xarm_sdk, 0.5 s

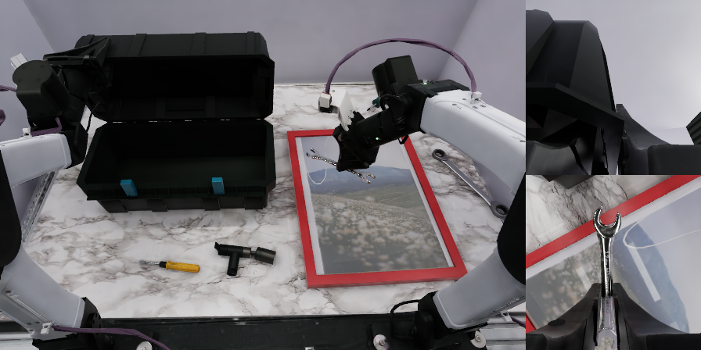R 328 -174 153, 26 60 -76, 90 -43 -2, 11. L 506 306 318, 99 -2 15, -15 0 99, 17. Camera -115 0 707, 60 -1 -80, -3 -100 -1
right.set_servo_cartesian([328.4, -174.5, 152.9, -178.3, -40.7, 63.6])
right.set_gripper_position(105)
left.set_servo_cartesian([506.1, 305.5, 317.6, 81.1, -0.1, 89.0])
left.set_gripper_position(172)

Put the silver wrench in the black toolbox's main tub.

right.set_servo_cartesian([348.3, -20.9, 189.6, -196.6, -34.8, 88.2])
right.set_gripper_position(0)
left.set_servo_cartesian([506.3, 305.6, 317.6, 81.2, -0.1, 89.0])
left.set_gripper_position(109)
